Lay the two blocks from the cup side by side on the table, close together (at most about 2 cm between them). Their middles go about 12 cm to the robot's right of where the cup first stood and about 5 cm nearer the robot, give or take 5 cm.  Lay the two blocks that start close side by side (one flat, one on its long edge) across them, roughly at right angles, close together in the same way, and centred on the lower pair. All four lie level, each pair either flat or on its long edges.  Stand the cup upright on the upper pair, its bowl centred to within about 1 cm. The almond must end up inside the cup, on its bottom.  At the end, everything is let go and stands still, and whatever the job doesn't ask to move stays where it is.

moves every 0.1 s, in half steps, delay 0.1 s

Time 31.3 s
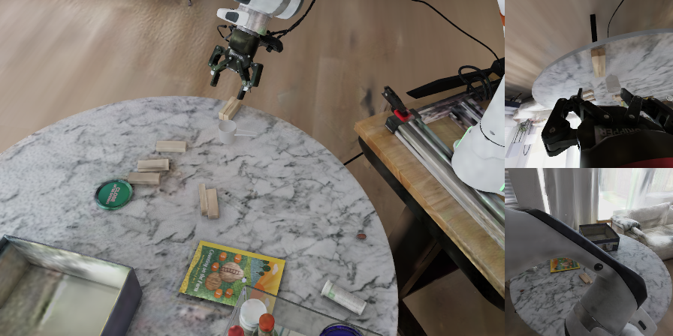C551 R479698467465580451579496438087e581574448

R533484405515530472500
R532486409515530474500
R530486412517530474500
R529486414517530474500
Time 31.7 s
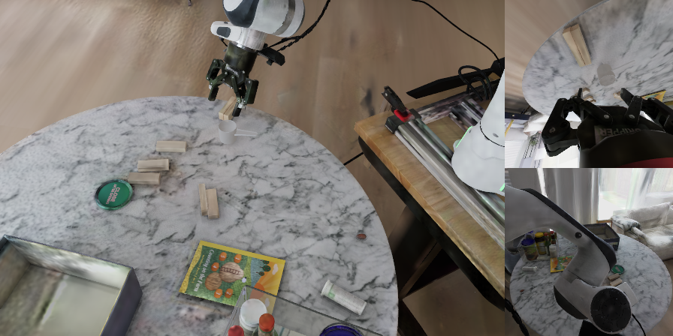C551 R478698452468586460569492428087e582569437

R526486413517528474500
R524486413517528474500
R523486415515530476500
R521486418515530476500
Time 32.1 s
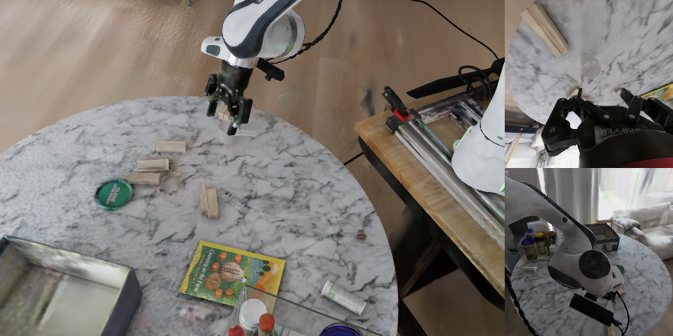C551 R477698437473592470559491420087e583567428

R520486420516530478500
R518486421518530478500
R516488421518530478500
R514490421518530478500
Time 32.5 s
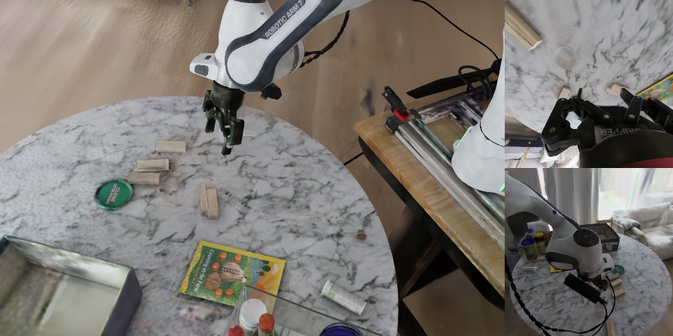C551 R477698423480596479548491413087e583567419

R508492423516532478500
R504496423516532478500
R500506424515530476500
R497516429517530476500
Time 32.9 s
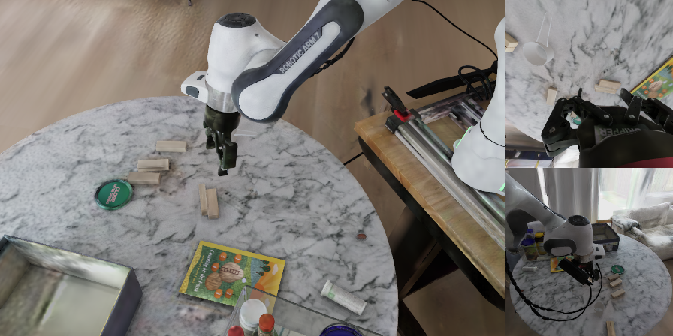C551 R478697409486598488535493407087e583567410

R497518456514522481500
R496528470515522483500
R497534484515520484500
R498534490515520484500
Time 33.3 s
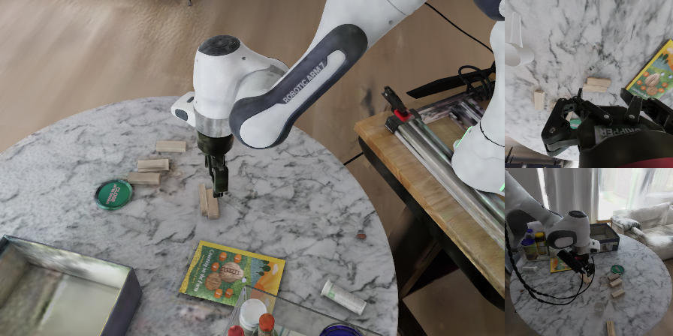C551 R477700398493600493526495403087e581571403

R498528492513516485500
R500526500510514488500
R502524508508510490500
R503520516509510492500
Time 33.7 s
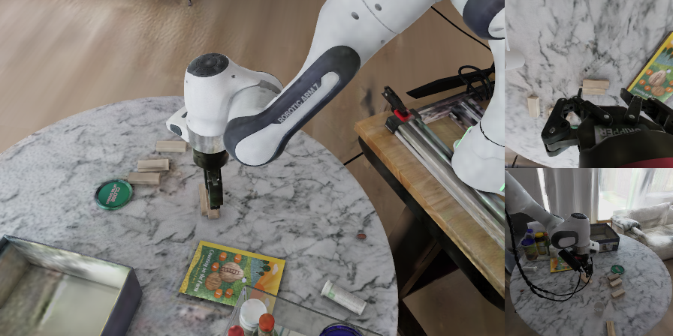C551 R476705394497600496520497402087e578575400

R505518515509508492500
R505516513509508492500
R507516513507508492500
R506516511507508494500
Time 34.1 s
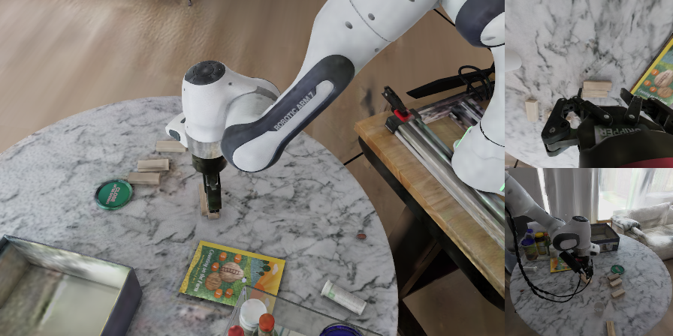C551 R476708395498600497518498402087e576577399

R506510511507506494500
R506504511507506494500
R504500511505506495500
R504496511505506495500
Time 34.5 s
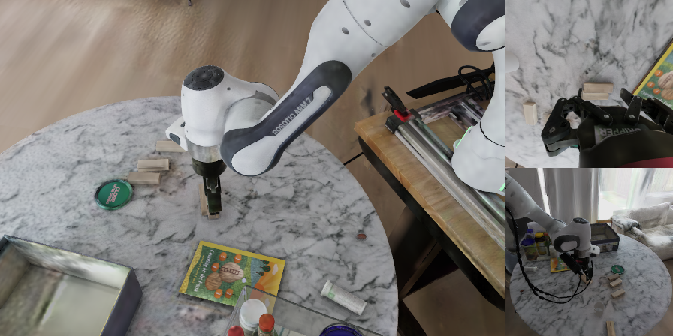C551 R476710395499600498518498402087e575579399

R506496511505506495500
R506496511505506495500
R506496511505504497500
R506498507
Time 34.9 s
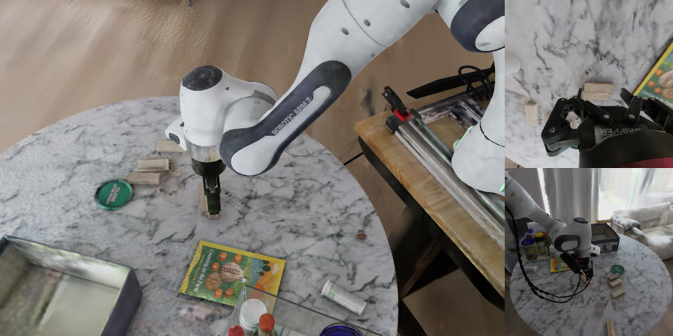C551 R476710395500600499516499401087e575579399

R505498503
R504498501
hold
hold
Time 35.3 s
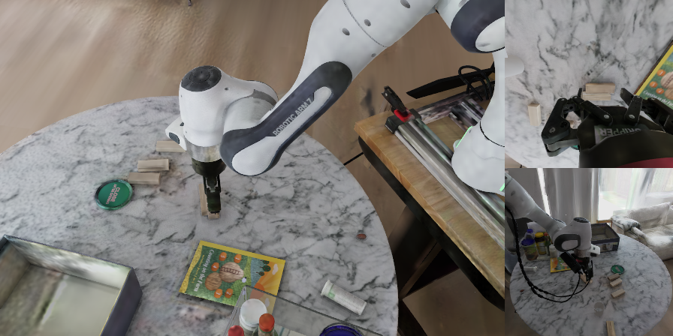C551 R477710396501600500515500401087e575579399

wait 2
R502512500
R502526498500496500500
R502540498
R502552498
R497546497
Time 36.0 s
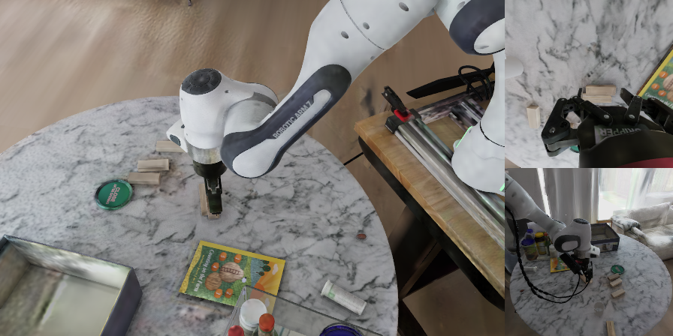C551 R478712397502600501515501401087e574580398

R490534494
R486520493497498505500
R484510491497498505500
R484506491495498505500
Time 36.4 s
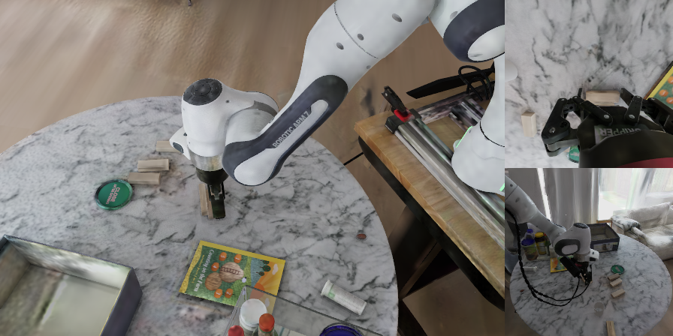C551 R479717397503600502516502401087e573582398

R486506493497498505500
R486508493497498505460
R489508494497498505460
R491506496497498503460
